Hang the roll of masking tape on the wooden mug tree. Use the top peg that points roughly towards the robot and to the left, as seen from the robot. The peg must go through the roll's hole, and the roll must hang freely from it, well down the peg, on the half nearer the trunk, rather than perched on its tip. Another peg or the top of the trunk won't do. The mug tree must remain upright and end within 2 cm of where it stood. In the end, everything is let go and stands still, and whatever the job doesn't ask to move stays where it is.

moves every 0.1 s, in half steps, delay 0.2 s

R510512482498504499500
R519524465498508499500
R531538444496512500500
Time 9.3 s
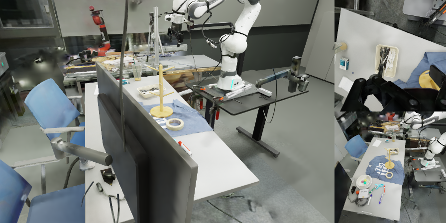C529 R514581657490597522562523425088e638496662

R538548427495514502500
R539550421492516502500
R541550417492518502493
R543548418491518504493
R543546417491518504495
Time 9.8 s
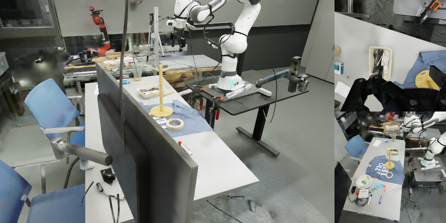C529 R520589647493597522557522421086e638496661

R533534436491514504500
R533532436492514502500
R535534432491516504500
R538542423489518503500
R530534437492514502500
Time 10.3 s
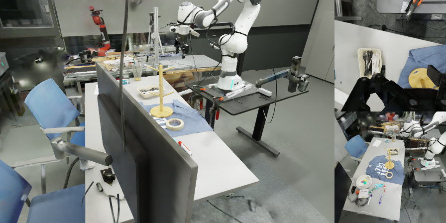C529 R526597635494598520550520416081e638496660

R531536435492516502495
R531538430492518502495
R534546421491518500500
R527538435493514501500
R525540434493516501500
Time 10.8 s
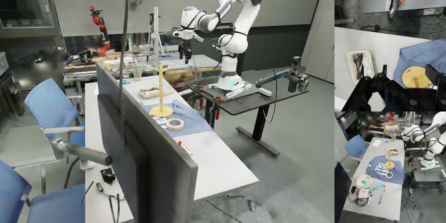C529 R533605622495599516542517411076e637495659

R525542429493518501500
R529546418493518501500
R523538433494514499500
R522540430494516499494
R522542427493518501494
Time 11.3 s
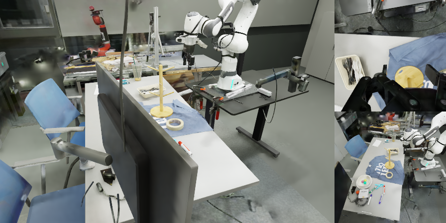C529 R537612610496599515535515407075e632494656

R523548417491518500495
R519540433494514499500
R518542430494516499500
R515544426494518499500
R516546413492520498500
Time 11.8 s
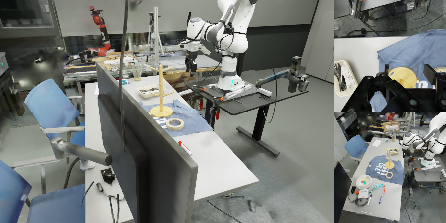C529 R541619600497599512528513405070e627493652

R510536428494514499500
R506538423495514497495
R503542420492516498495
R503548408492518498500
R503538424495516497500
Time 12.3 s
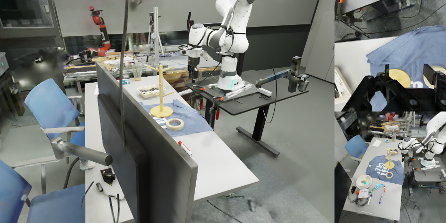C529 R543626589497599510521510403065e619493646

R499542422495516497500
R493544417495516497500
R489550407494516499500
R490542426496514498500
R484544425496512498500
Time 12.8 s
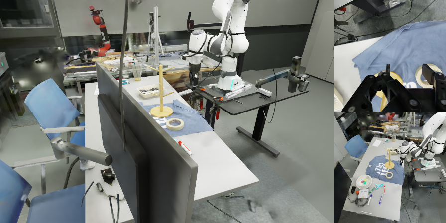C529 R544633575498600506512506401065e609495638

R476548423498512499500
R471552416497514501500
R477542430497510501500
R471546427497510501500
R465548426497510501500
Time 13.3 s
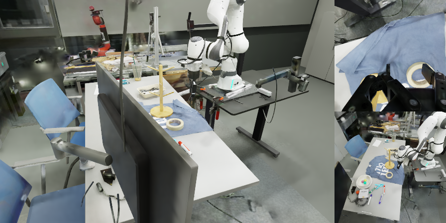C529 R542641563500600504505504400065e598499630

R457552420497512501500
R463542434499510502500
R456546435499510502500
R450548434499510502500
R442552427499510502500
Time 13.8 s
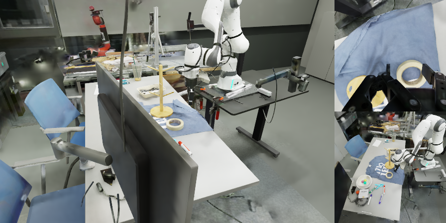C529 R537649552501600502500502400065e587505622

R453542440499508502500
R446546441501506503500
R441548440501506503500
R433548436501508503500
R445540447501506503500
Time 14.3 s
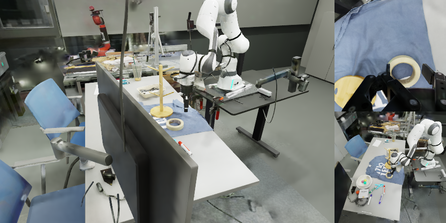C529 R530656542501600500496500400065e579513615

R446540452504506502500
R450534459504504502500
R451530464504504502500
R456526469506504501500
R462522474506504501500
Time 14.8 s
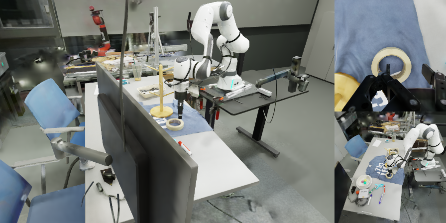C529 R521662533501600498493498400065e573522609

R469518481506502501500
R475514484
R477512487
R478510490505502503500
R478510490
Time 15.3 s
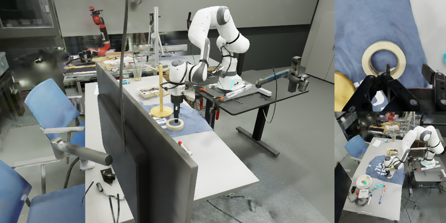C529 R517665530501600498492498400065e570527607

R478512490506502501500
R482510492506502501500
R485508494506502501500
R488504498
R491502500
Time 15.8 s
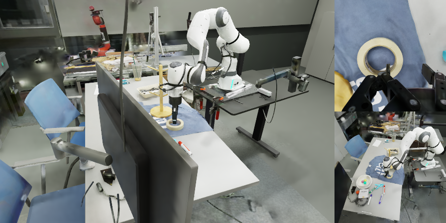C529 R514667528501600498492498400065e569529605

R493502501
R494502503
R495502502
R496502500
hold
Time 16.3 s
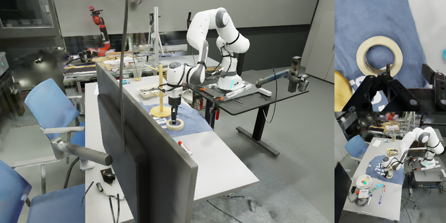C529 R513667528500600500491500400065e569530605

hold
hold
hold
hold
hold
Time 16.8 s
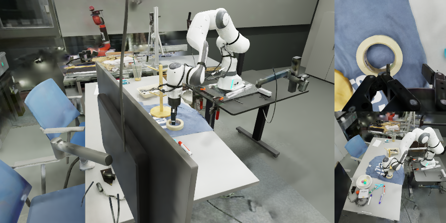C529 R513667528500600501491501400065e568531604

R506508510
R512520520
R512536520
R511544517
R509538509
R505534503
R504530500
R501524498
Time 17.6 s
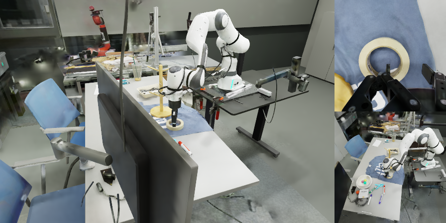C529 R514674531501600502491502400065e567533603

R499518497
R500516496
R498516495
R498516495
R497518494
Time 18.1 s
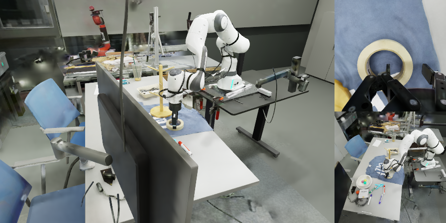C529 R515677532501600502491502400065e567535602

R497516494
R496512491
R496508491
R496504491495500504460
R495502493495500504460
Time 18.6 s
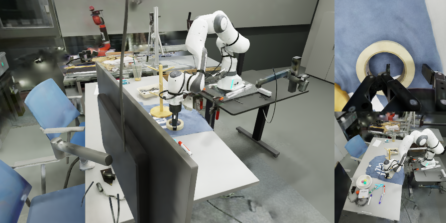C529 R515679532501600502491502400065e566536602

R495502493496500503460
R497502494495500502460
R498502495496500503460
R499502497497500501466
R502502501498500499475
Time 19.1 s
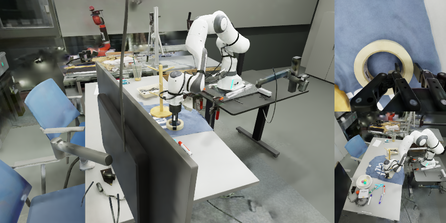C529 R514680531500600501491501400024e566537602

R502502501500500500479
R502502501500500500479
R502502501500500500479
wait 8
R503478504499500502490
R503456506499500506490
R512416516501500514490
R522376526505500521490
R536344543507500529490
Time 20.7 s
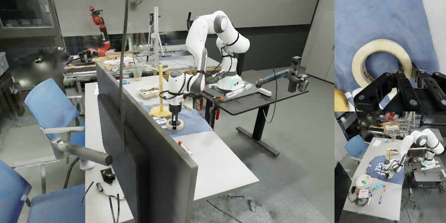C529 R514678530498600499491499400020e569534602

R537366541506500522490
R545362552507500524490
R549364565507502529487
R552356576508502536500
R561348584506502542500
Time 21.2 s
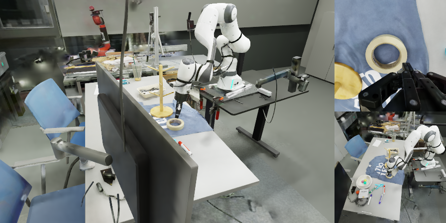C529 R518657534481598502492501400000e581519605

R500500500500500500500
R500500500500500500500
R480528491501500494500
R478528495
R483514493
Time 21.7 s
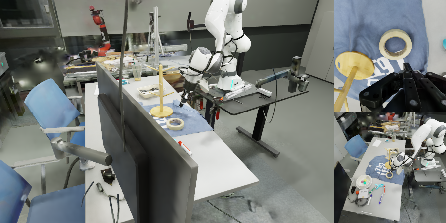C529 R522646538469595504491501400000e592509610

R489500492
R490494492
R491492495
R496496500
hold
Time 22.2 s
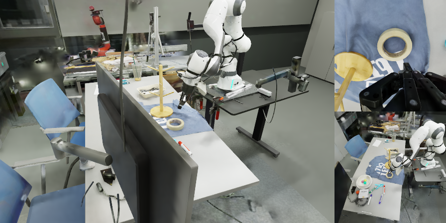C529 R520648537469595504492501400000e590511608

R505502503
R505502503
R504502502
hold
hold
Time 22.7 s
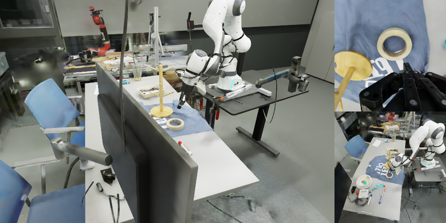C529 R520648537470595504492502400000e590511608

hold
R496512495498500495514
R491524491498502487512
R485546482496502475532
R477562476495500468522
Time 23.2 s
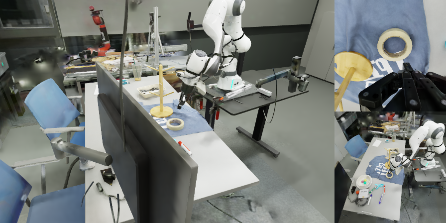C529 R520649537473596504492502400011e588513608

R471574470494500465540
R466582466492500464535
R472588468494500469533
R477588471495500479524
R485566478498500487516
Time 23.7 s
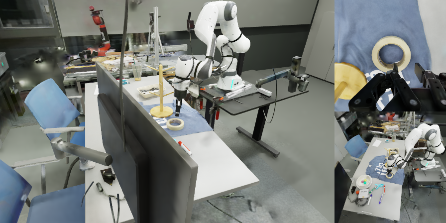C529 R517661534495600501491500400047e577521606

R494558483498500495507
R497548485
R497536489
R495532493
R494530494
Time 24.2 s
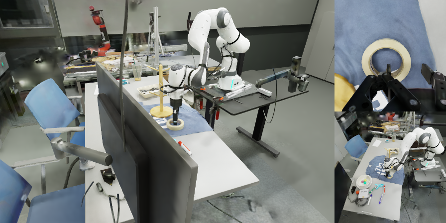C529 R516672532501600500491501400063e570530604

R492528493
R492520493
R490518492
R490518492
R490518492
